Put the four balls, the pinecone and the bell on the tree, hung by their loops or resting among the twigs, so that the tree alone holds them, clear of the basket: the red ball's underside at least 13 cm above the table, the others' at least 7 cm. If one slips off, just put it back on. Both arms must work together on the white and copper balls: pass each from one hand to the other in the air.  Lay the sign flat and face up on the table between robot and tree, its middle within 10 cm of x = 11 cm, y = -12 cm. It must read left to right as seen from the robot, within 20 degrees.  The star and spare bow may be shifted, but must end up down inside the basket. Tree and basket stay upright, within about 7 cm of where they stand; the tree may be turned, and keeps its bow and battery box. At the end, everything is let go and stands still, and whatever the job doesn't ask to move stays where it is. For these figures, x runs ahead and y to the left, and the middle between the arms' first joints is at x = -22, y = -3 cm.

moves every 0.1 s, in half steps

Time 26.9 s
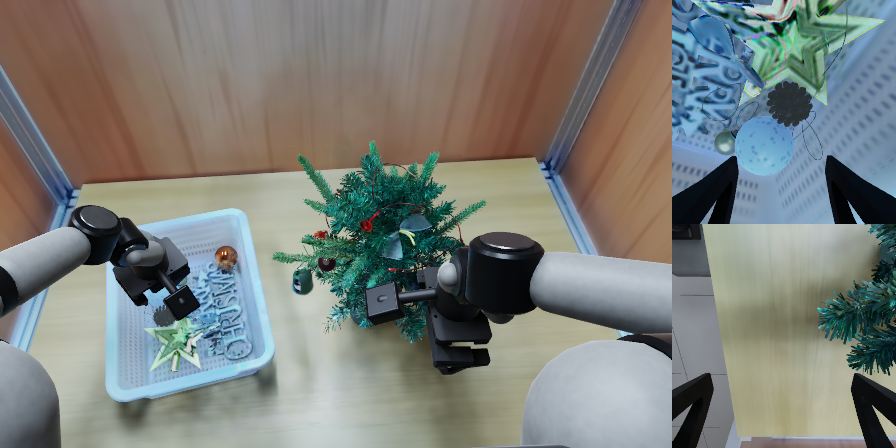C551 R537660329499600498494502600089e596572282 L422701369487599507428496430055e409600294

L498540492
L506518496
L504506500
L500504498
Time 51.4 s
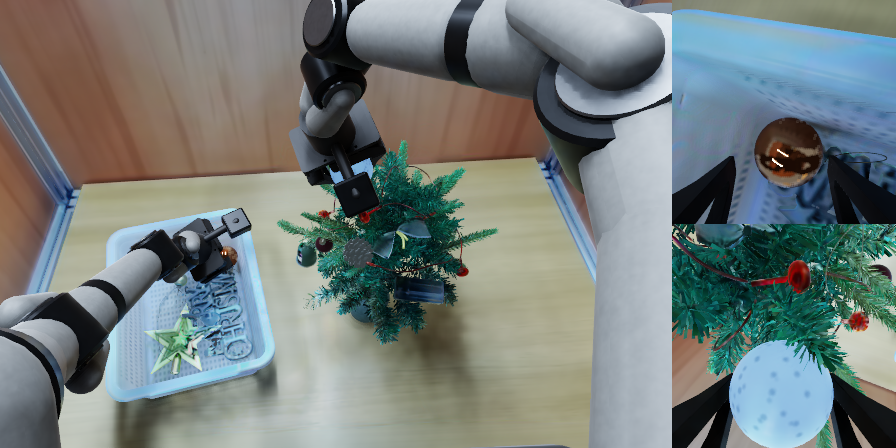C551 R506628377528590532409536479057e539543305 L444711400524584549552531421058e433617305

R504514500514520499490 L512524505
R500522496 L516524505
R500526496 L514518501
R498534494 L516516497
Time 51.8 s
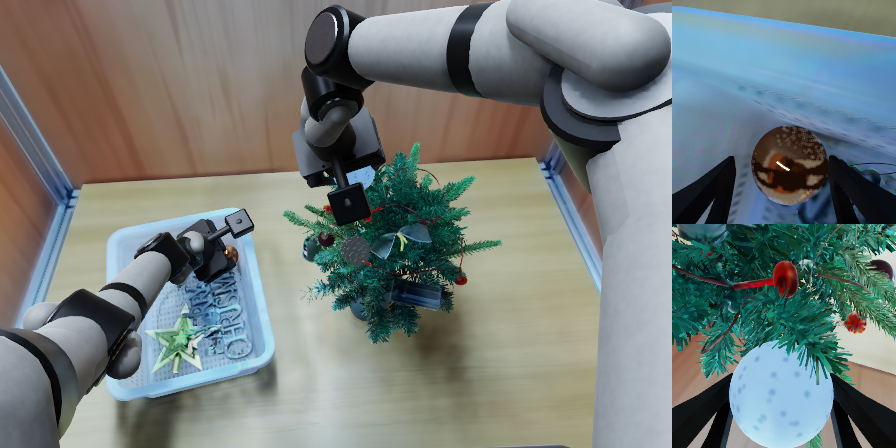C551 R507630378530589534407536488057e540542305 L445714402524584549552531421058e438619307

R498528492 L508512494498500500479
R492522492 L508512492498500500479
R492514492496496498514 L504510494498500500488
R492510494498496498514 L504508494498500500493
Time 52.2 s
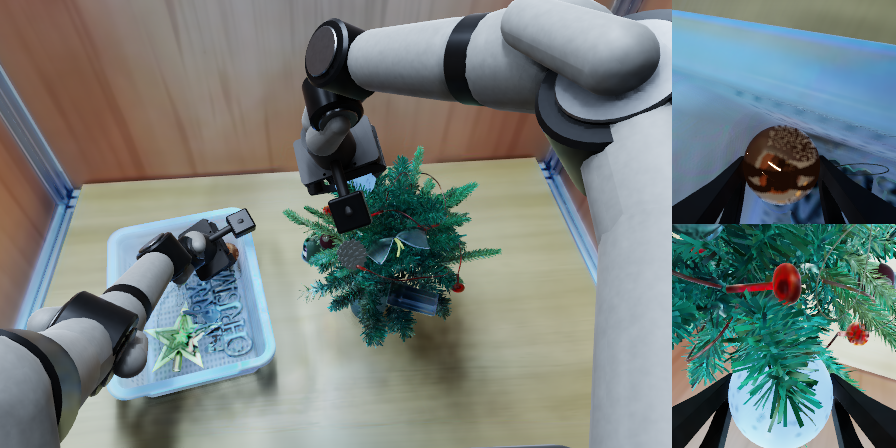C551 R508633378531589533408536487064e540544305 L446714402524584549553531421044e439620307

R492508496498496500512 L505512490498502500493
R496504496 L503510490498502500493
R494504496 L500510492
R494504496 L502510492
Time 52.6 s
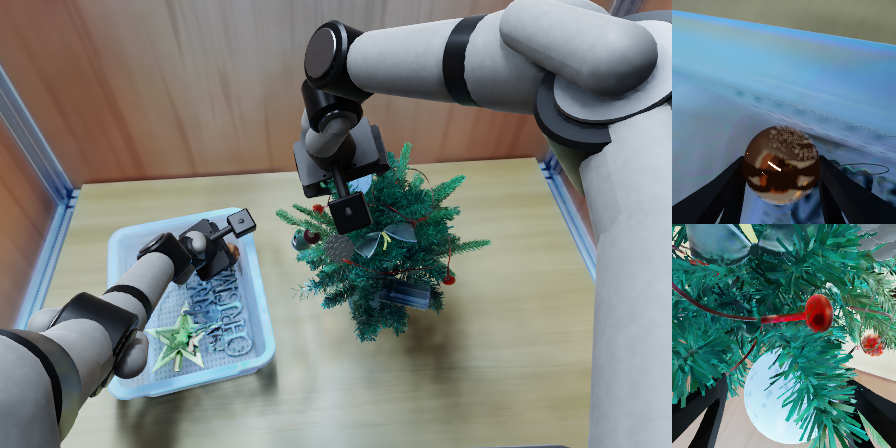C551 R508634378531589533408537487070e540544306 L446714402524584549552531421044e439620307

R494502498 L502508492
R494502498 L500508492
R496502498 L500508492
L500508492
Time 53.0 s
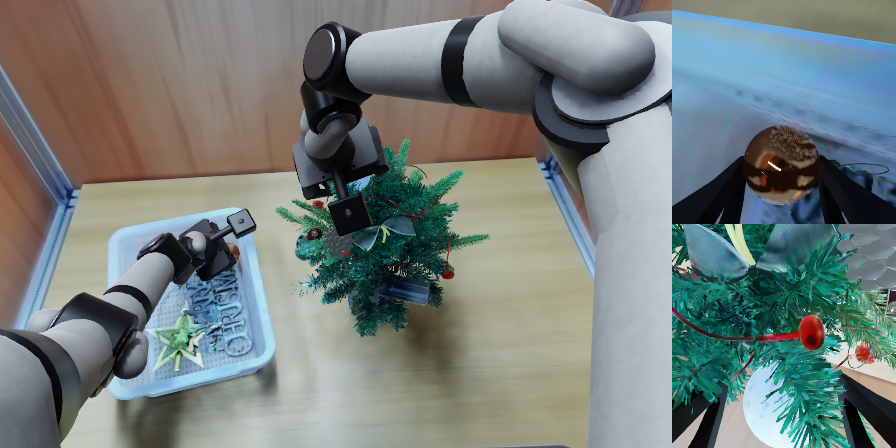C551 R507634377531589533408537486070e540544306 L446714402525584549552531420044e439620307

L500508492
L500508492
L500508494
L498508494
